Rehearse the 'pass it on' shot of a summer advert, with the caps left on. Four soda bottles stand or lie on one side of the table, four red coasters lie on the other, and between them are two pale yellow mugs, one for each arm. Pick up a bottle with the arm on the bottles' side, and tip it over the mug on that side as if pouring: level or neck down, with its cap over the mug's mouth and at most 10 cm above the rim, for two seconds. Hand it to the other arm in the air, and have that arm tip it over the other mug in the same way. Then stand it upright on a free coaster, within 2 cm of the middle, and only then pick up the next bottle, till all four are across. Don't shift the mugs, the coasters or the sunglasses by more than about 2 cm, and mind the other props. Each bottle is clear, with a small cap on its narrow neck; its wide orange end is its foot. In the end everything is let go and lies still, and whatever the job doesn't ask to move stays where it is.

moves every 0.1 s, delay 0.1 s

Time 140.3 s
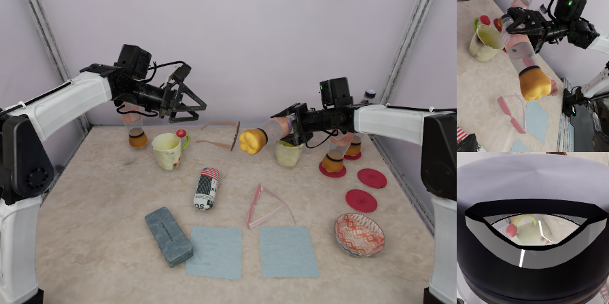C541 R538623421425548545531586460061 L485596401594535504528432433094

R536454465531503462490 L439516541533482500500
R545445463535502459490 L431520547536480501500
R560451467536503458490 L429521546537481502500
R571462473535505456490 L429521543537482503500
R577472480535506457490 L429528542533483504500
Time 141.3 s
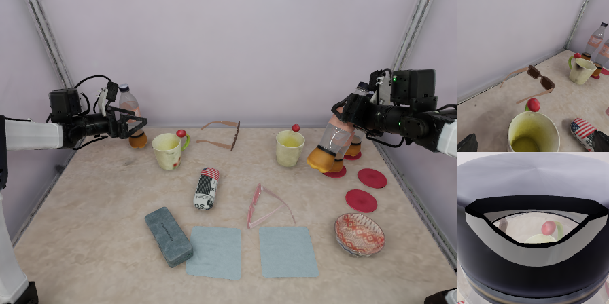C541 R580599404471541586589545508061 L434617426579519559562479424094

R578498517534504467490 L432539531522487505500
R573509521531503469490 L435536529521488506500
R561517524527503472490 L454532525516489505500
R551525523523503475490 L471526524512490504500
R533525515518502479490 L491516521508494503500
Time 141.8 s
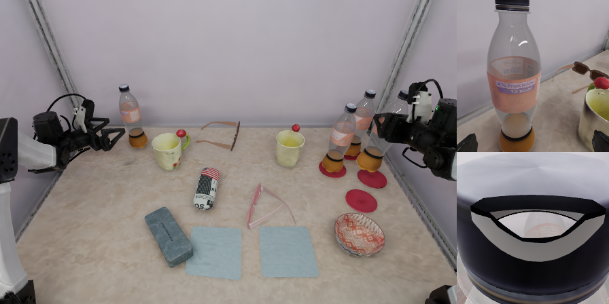C541 R614612412492521597599509507061 L410632438566508574575496434094

R521519509515502483490 L501511519505497502500
R510514503510501489490 L503510513
R504513501506500493490 L504512508
R502512499501500498490 L502516504
R500514500498500501490 L500517504
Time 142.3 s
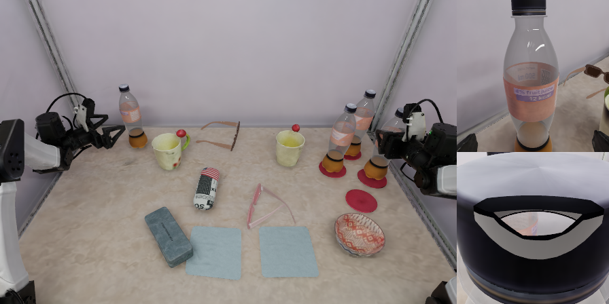C541 R618622415494516598600499507061 L410630442565505576576502435094

R501510499 L499517504
R501507498 L500517504
R501504498 L500515503
R501502498 L500509502
R501502498 L501502501
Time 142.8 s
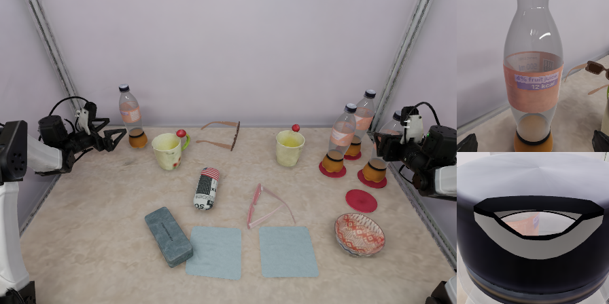C541 R618624415493518598600499507061 L409635442564506576577499436094

R501502498 L501498500
R501502498 L501498500
R501502498 L500498500
R501502498
R501501499
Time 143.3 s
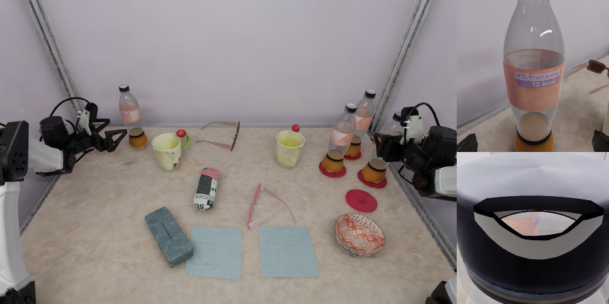C541 R618625415493518598600499507061 L410635442564506577577501436094

R501500499
hold
hold
R501500500500500500535 L504504506499500501500
R501500500500500500535 L507509513497499502500
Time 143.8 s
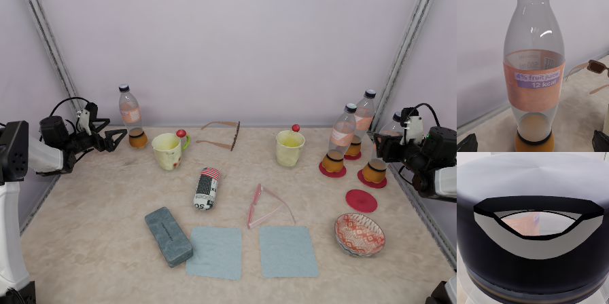C541 R618625415493518598600499507063 L410635443564506577577501436094

R500506499498500501530 L517511525497498500500
R500516497494500501500 L526518533494498497500
R497517486491498503500 L529522532494499497500
R495517476489496504500 L526523528493499497500
R489511457486492511500 L516517519493499497500
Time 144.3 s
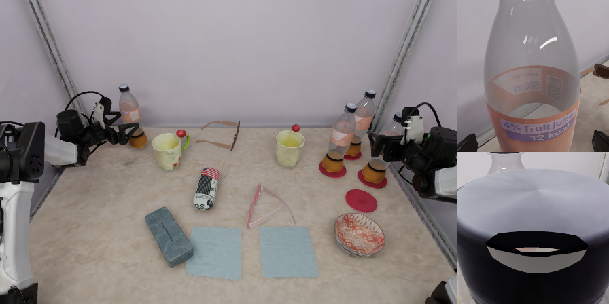C541 R618626413493519598600500507094 L420636454565504576575505434094

R482499445485488517500 L508511514494498497500
R460488442484481524500 L502508508494498498460
R440486444482475529500 L500509504494499498460
R421487458481471531500 L500508501495499498460
R413489469480469531500 L499507499496500498472
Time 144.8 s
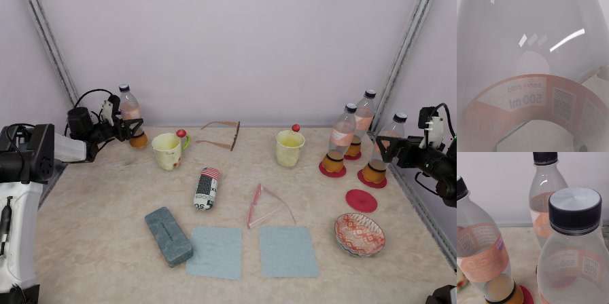C541 R610614396475520595596518521094 L422636457565504576576504435061

R405496482478468531500 L499508499496500498472
R405494492479468529500 L500509499495500498472
R406487499482468527500 L500486498496500497490
R407485504483468526500 L501463498496500497490
R408484506484467525500 L500443491489502491490
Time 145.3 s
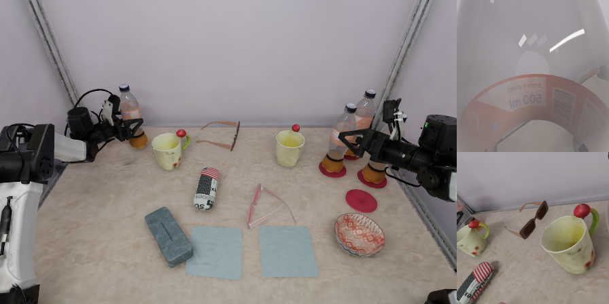C541 R572610392431520570566557549094 L422636457565505576576504435061

R409480507485467525500 L500424484482505486490
R410481508485466524500 L500415467473506480490
R410483507484466523500 L502413452466507476490
R412485507483466522500 L509425439461508474490
R414487507482467521500 L513444431456508473490
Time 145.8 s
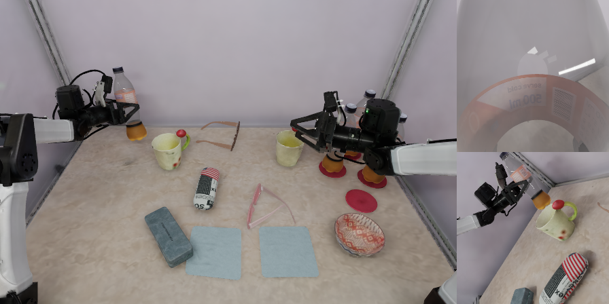C541 R541607398408507539529578555094 L424617451569515571572474436061

R417487507483468519500 L523472428452508473490
R419488506484469518500 L533492428448509474490
R427488503487473515500 L542504430447510475490
R436490501489477513500 L548505431448510476490
R454492498493483508500 L556506432451511477490
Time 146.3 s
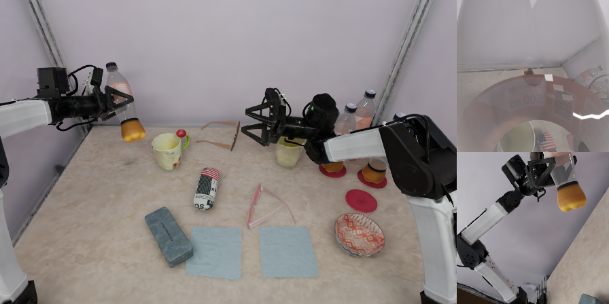C541 R507605404401486501487589543094 L433609428579530554554425463061

R468492498496489505500 L558507434452511478490
R483496498497494502500 L558509439454511479490
R489498499498497500500 L557512443455511480490
R492503500498498499500 L552513449460510483490
R491506500497498498500 L546512454465510485490
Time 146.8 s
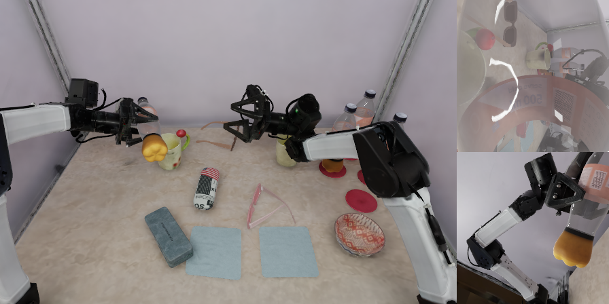C541 R501602404402480493479589541094 L452618412588536530538407501061

R491506500497498498500 L533504465474508488490
R492506501497498498500 L522500474482507490490
R491507501497499498500 L511497483489505492490
R492507500497499498500 L505497486493504494490
R493507500497499498500 L504497488494504494490
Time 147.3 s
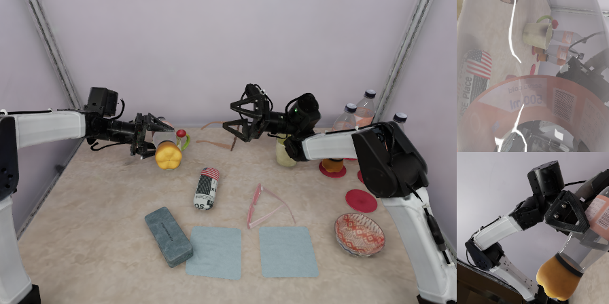C541 R501602404402480492478589541094 L463621403592535518532407521061

R496505501 L504496488495505494490
R499503502 L504495489496505494490
R501501502 L504495489496505494490
L503496490497504495490
R502499501 L502497492497503496490
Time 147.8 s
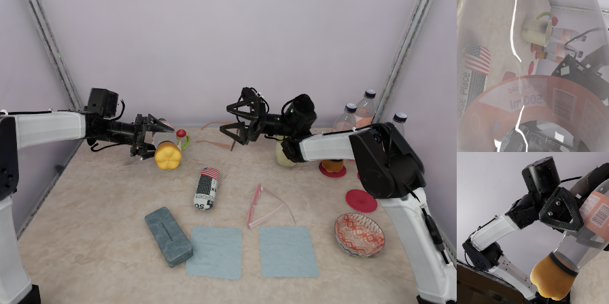C541 R499603403402481492480590538094 L463621402593533515529407523061

R502499501 L502497495499502498490
R502499500 L501496498
L500496499
L500497500
L500497500
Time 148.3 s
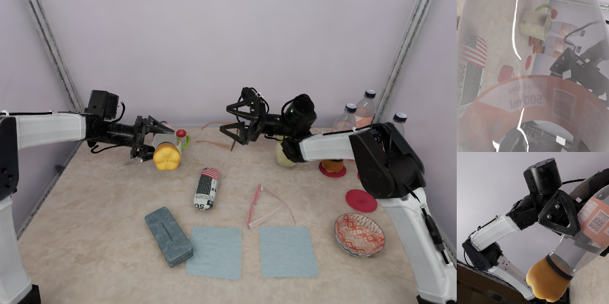C541 R499603403402481492480590538094 L464621400594531513528407525061

L500498500
L500497500
L500498500
L500498500
L500498500
L500498500
L500498501
L500498501
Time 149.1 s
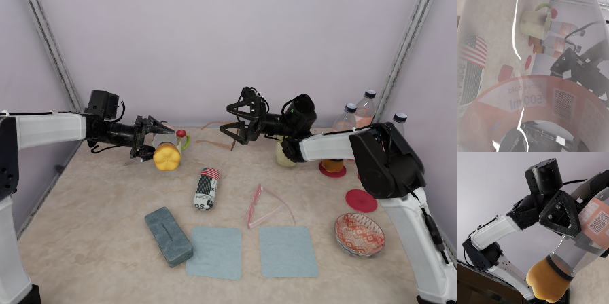C541 R499603403402481492479590539094 L464621400594531512528407525061

L499498501
L499498501
L499498501
L500498501
L499498501
L499498501
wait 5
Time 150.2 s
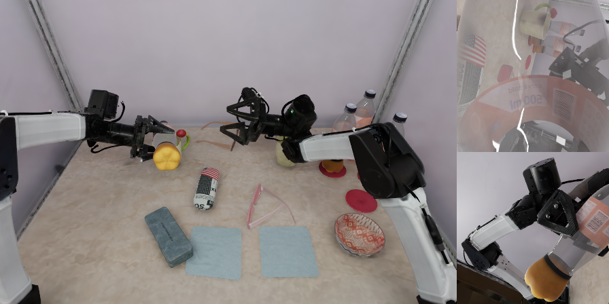C541 R499604403402481492479590539094 L464620400594531512528407525061

hold
hold
hold
L507490501509503500490
L515479500517506499490
L533468496528511499490
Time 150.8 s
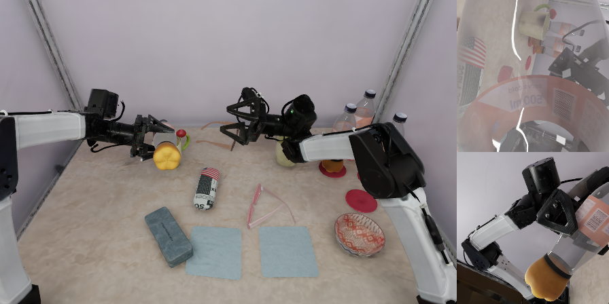C541 R499604403402481492479590539094 L464619401594531513529406520061

L549460491537516499490
L563461490543519498490
L569466492544520497490
L565480498537516497490
L561495505529512497490
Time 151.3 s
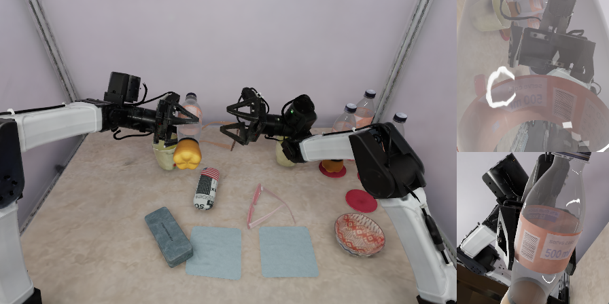C541 R499604403402481492479590539094 L488601394597524502523408469061

L556516511514505499490
L553530513503500500490
L540533507496499501490
L530530501494501501490
L519520499496501500490
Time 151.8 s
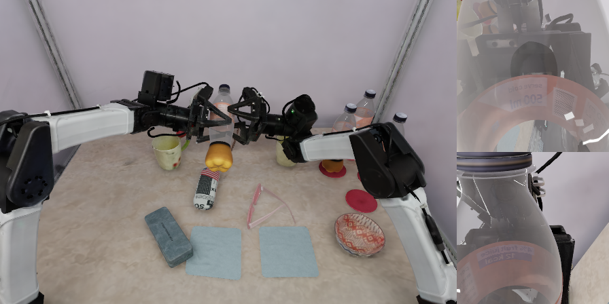C541 R499604404402481492479590539094 L504605394597523498520412458061

L510514504
L505512508
L504513509
L504513508
L503513507
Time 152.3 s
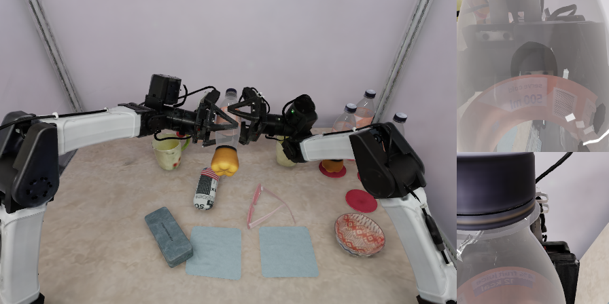C541 R499604404402481492479590539094 L507606393597523496519411458061

L502510505
L501505503
hold
hold
hold
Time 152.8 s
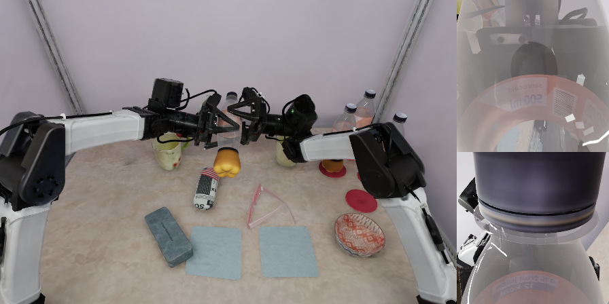C541 R499604404402481492479590539094 L508609394597523497520411460061

hold
hold
R500499500500500500460
R500499500500500500460
R499499500500500500460
R499499500500500500472
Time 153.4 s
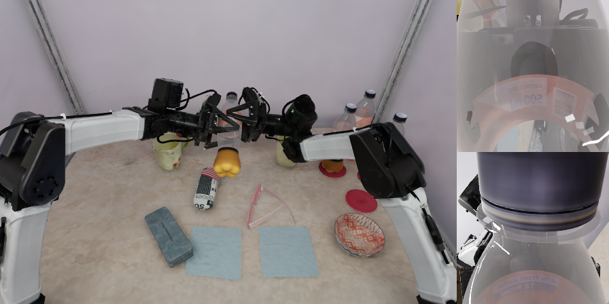C541 R499604404402481492480590539062 L508609395597523497520410460061

R500499500500500500472
R499499500500500500472
R500495501501501501490 L500504498498501501534
R500491501502501502490 L499509498497501502534
R507485504501506502490 L488508495496502503530
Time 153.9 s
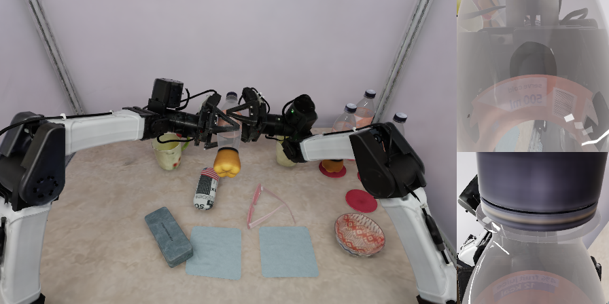C541 R499604404402482492480590538062 L508609395597523497520410460092

R514478506501510503490 L476508492496503503500
R526483513495518501490 L454500491496503502500
R535484520490525499490 L433490491497503501500
R549491530484534497490 L434480494500501500500
R558499539478540496490 L447475495502501498500
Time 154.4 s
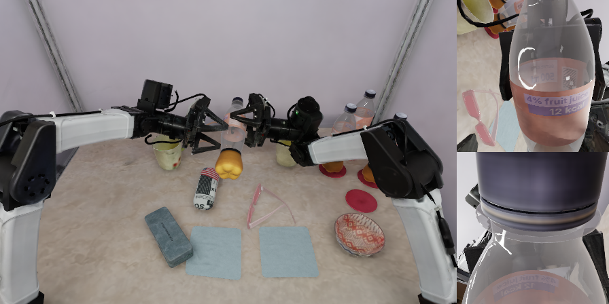C541 R506606404401487508490596527062 L493608396597525498522410462094

R560507542474543496490 L473485489501503499500
R557513542472543497490 L489497487498504500500
R553518540472542499490 L496504487496504501500
R551521538473541501490 L497504489496503501500
R547523536477537502490 L497503490496503500500
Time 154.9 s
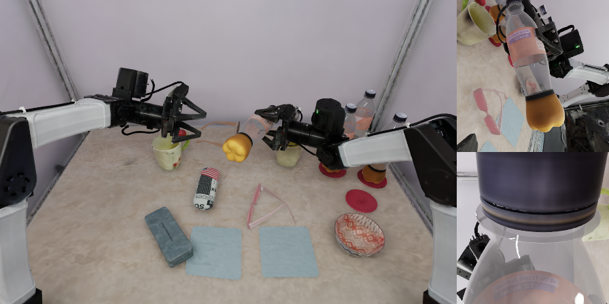C541 R522613413413505550504600496062 L487604397597523499521412458094

R544524535480533503490 L497502490497503500500
R532512529489524504490 L497502490497503500500
R521500523496516505490 L498502491497502500500
R512492516501509505490 L498502493497501500500
R506488512504505505490 L498500495
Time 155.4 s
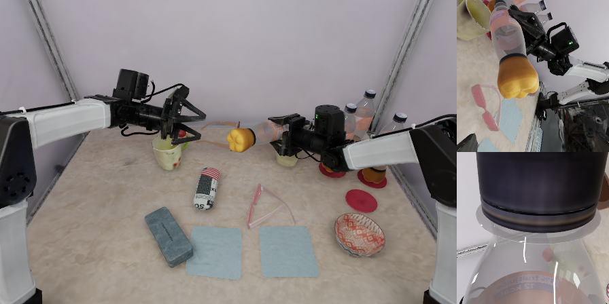C541 R533623420432521570502596473062 L486605395597523497520411460094

R505488511504503504490 L499498497
R504487510505503504490 L500496499
R504487510505502504490 L500498500
R504486510505502505490
R503486510505502504490
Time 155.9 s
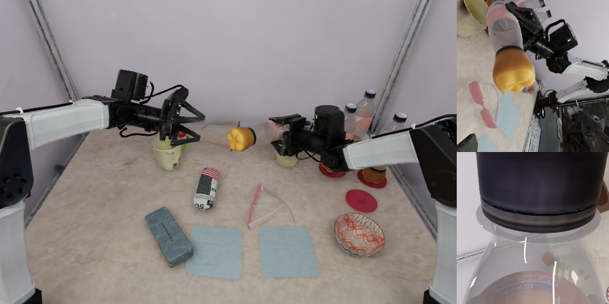C541 R534624421434522572501596471062 L486604394597523496520410460094

R502487509505502504490
R500489507505501503490
R499491505504500502490
R499493504503500501490
R499494502
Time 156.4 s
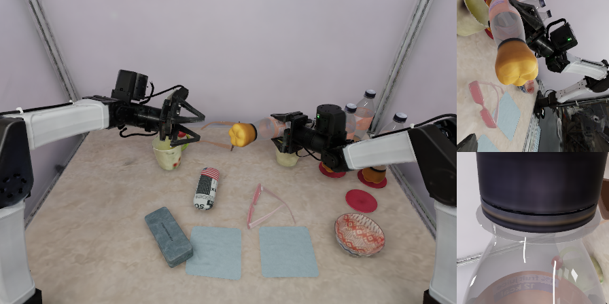C541 R534622423434518573497597475062 L486604394597523496520410461094

R499497501
hold
R500502499
R500503499
R500503499
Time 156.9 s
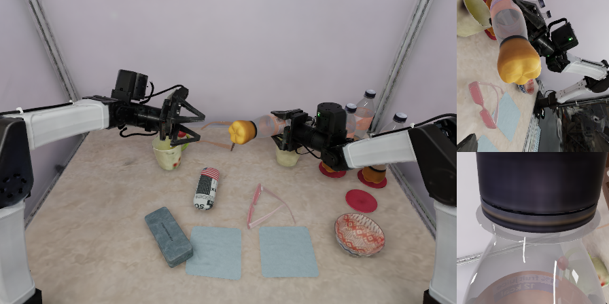C541 R534620423434516574497597476062 L486604394597523496520410460094

R500503499
R500502499
R500503499
R500502499
R500502499
R500502499
R500502499
R500502499
R500502499
R500502499
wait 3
R503495494504503494490
R506488488508506487490
R516478476513511476490
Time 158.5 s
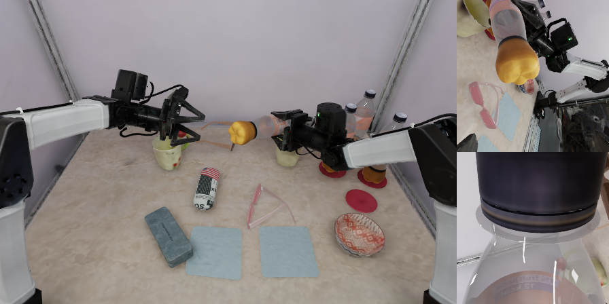C541 R535621424436517575499597476062 L486604394597523496520410460094

R526466464518514467490
R535452455524514461490
R544448455527514457490
R558460460526515454490
R566475465523516452490
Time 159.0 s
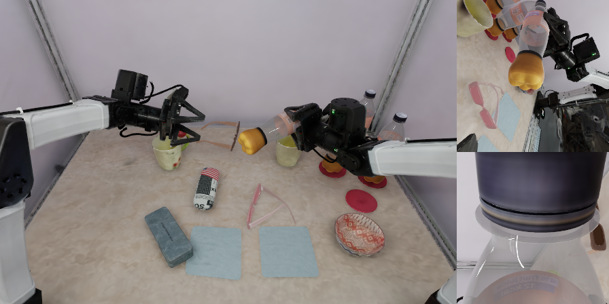C541 R546607411455519587532595496062 L486604394597523496520410460094

R569485468522516452490
R570488470522515452490
R575492473522515452490
R575493474523514452490
R571498475523512453490
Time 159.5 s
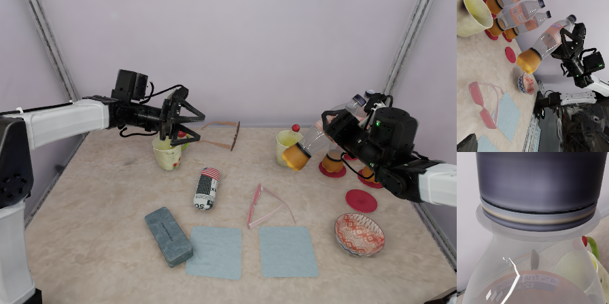C541 R574601397481512598581559508062 L486604394597523496520410460094

R567502475523510453490
R558515480519509454490
R549524483516508456490
R532526489511506465490
R520527493507506473490
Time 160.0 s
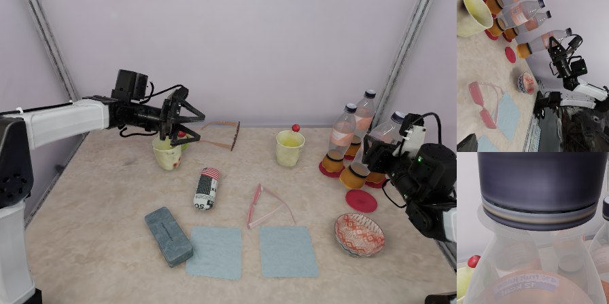C541 R600614389502504600599510497062 L486604394597523496520410460094

R507520497504502484490
R501515498503500491490
R499512499500499497490
R498514499498499500490
R498511498
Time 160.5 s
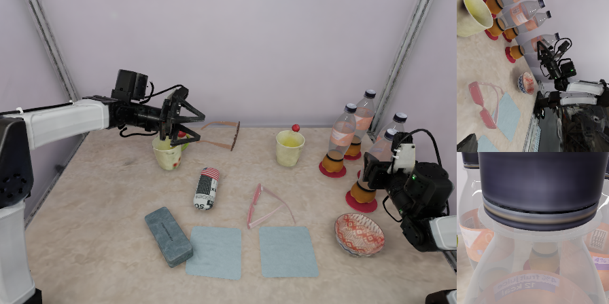C541 R601623390503506600600499497062 L486604394597523496520410460094

R498508497
R499505497
R499503497
R499503497
R499503497
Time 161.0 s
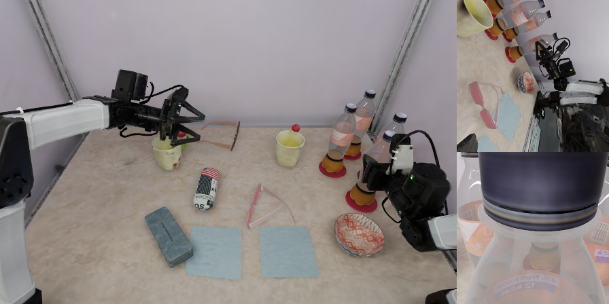C541 R601624390503508600600498497062 L486604394597523496520410460094

R498503497
R499502498
hold
hold
hold
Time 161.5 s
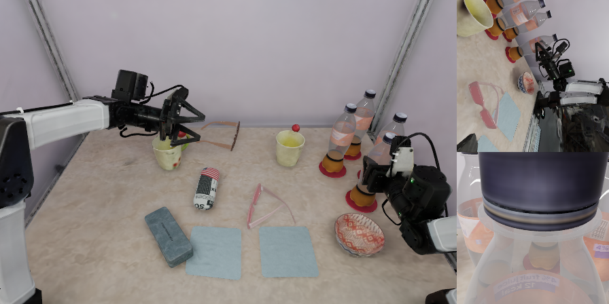C541 R601625389503508600600498497062 L486604394597523496520410460094

hold
R499500500499500501534
R499500500499500501534
R499507499496500500529
R500517498493500500500
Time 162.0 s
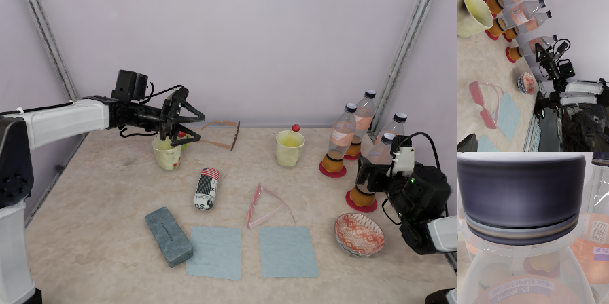C541 R601624389503506600600499497094 L486604394597523496520410460094

R500521491489500499500
R500525483485500499500
R500519470483500498500
R499513460482500498500
R499497457484501498500
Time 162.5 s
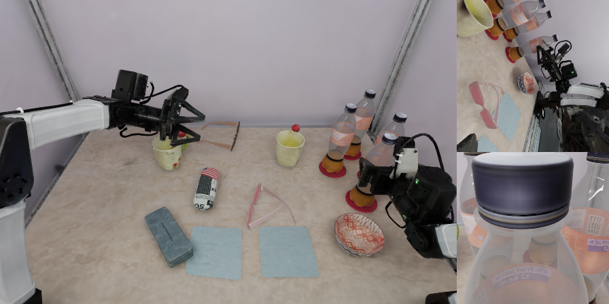C541 R602621383503509600600499497094 L486604394597523496520410460094

R499490458485501498500
R500485463487501498500
R501475469490502498500
R501476478493502499500
R500480484496501499500
